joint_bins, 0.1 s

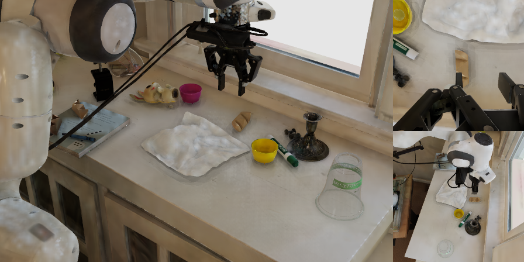R joints -9 18 -1 -92 -1 110 -1, 641 -120 106, -1 -2 -100, 14 99 -2, 50. Camera -409 -484 696, 77 33 -54, 40 -92 0

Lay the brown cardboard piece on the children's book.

127 130 128 130 128 128 127 144
